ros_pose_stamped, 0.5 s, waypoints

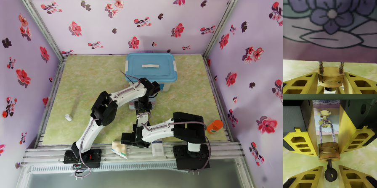R 183 -38 56, 83 -11 -54, -9 -99 5, 14. L 219 -39 55, -28 2 -96, -1 -100 -2, 28. Camera -149 1 935, 51 -4 -86, -5 -100 2
right_pose: {position: {x: 0.1832, y: -0.0379, z: 0.0558}, orientation: {x: 0.878, y: -0.030, z: 0.475, w: 0.045}}
right_gripper: {position: 0.0144}
left_pose: {position: {x: 0.2194, y: -0.0388, z: 0.0548}, orientation: {x: -0.990, y: 0.003, z: 0.139, w: 0.011}}
left_gripper: {position: 0.0284}

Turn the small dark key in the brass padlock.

right_pose: {position: {x: 0.1936, y: -0.0405, z: 0.0578}, orientation: {x: 0.878, y: -0.051, z: 0.475, w: 0.038}}
right_gripper: {position: 0.0000}
left_pose: {position: {x: 0.2039, y: -0.0394, z: 0.0586}, orientation: {x: -0.985, y: 0.002, z: 0.174, w: 0.004}}
left_gripper: {position: 0.0000}
